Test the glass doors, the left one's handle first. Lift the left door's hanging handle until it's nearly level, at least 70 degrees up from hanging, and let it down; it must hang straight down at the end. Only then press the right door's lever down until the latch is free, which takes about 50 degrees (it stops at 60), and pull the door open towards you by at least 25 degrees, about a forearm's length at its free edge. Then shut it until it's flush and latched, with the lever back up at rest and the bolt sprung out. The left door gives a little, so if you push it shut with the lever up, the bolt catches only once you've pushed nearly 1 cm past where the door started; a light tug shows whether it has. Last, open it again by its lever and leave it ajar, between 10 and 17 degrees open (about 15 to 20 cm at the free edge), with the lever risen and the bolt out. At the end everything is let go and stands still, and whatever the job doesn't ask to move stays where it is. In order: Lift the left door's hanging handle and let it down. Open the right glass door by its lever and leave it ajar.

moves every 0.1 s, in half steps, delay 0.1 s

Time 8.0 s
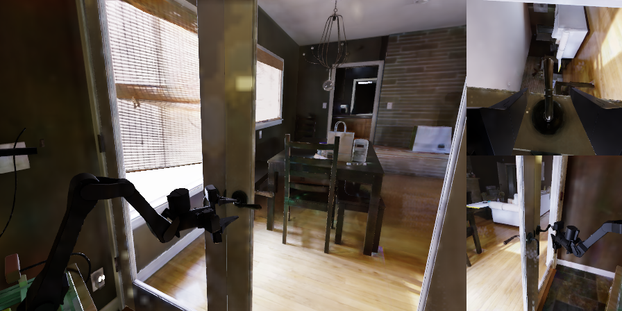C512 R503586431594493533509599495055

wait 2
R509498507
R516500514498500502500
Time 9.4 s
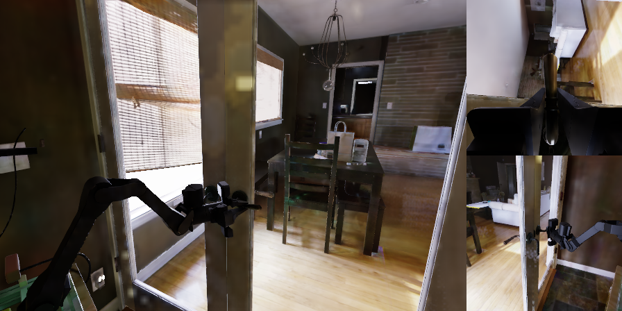C512 R513586437594497533505600496012

R499530506531498558489
R495540509537498574489
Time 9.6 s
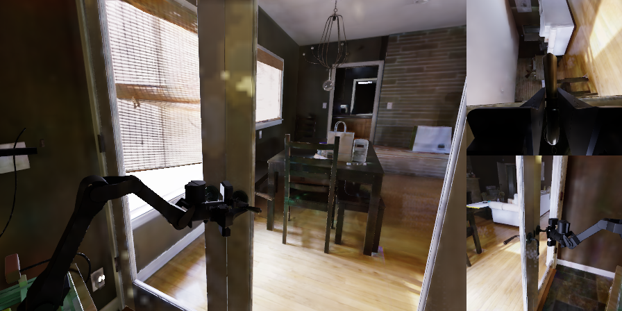C512 R513588438594509533489599504012

R488540512542498579490
R482536513542498579490
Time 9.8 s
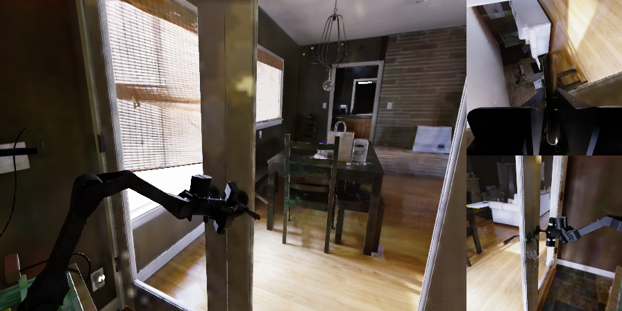C512 R513592438589529535464592517012

R479530511534496566490
R481524509526496553490
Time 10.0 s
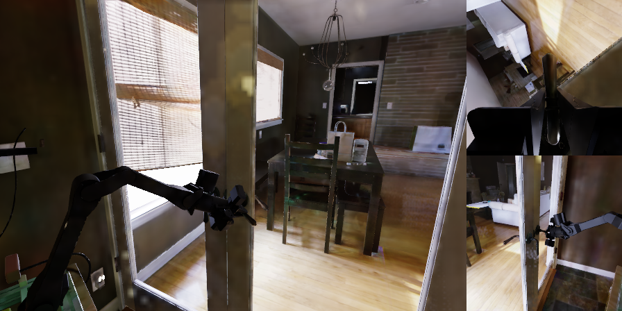C512 R511595439580546540442576530012

R484516504514496530490
R490508497506498515490
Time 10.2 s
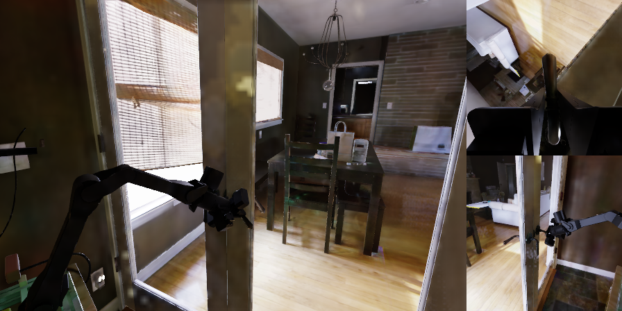C512 R510597440573553543433566534012

R485508482501496506490
R481504466500492502490
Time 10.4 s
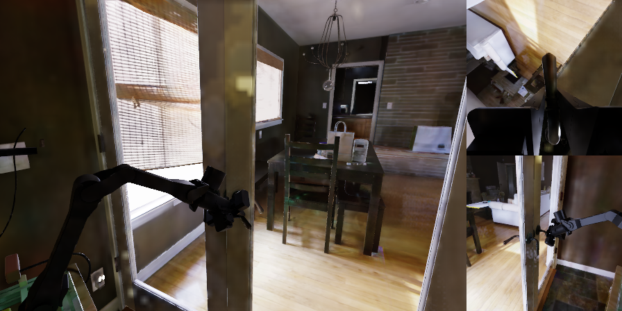C512 R509597440570555545429561536012

R472506445500488500490
R468506432498486500490
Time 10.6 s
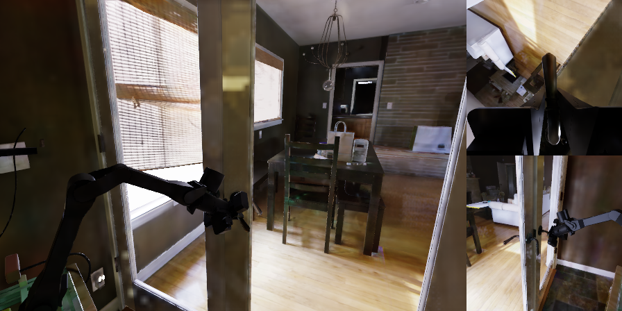C512 R507597435568556548427560534012

R463508412498482500490
R461506398498480500490
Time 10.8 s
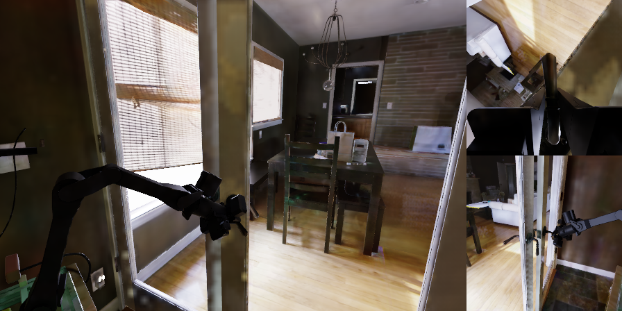C512 R504597427566555551426560531012

R462506388494482503490
R465506384492484503490
